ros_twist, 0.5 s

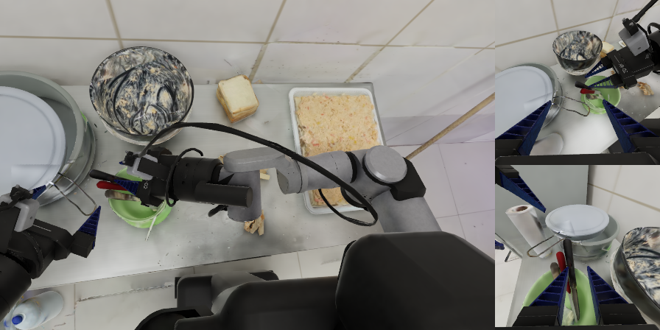R 306 338 165, 19 87 -45, 98 -21 0, 38. L 238 411 236, 74 -32 -59, -39 -92 1, 103. Camera 152 213 860, 23 -21 -95, -5 -98 21

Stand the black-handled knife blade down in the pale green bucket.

right_twist: {linear: {x: -0.021, y: -0.094, z: 0.107}, angular: {x: 0.00, y: 0.00, z: 0.00}}
right_gripper: {position: 0.038}
left_twist: {linear: {x: 0.000, y: 0.000, z: 0.000}, angular: {x: 0.00, y: 0.00, z: 0.00}}
left_gripper: {position: 0.103}
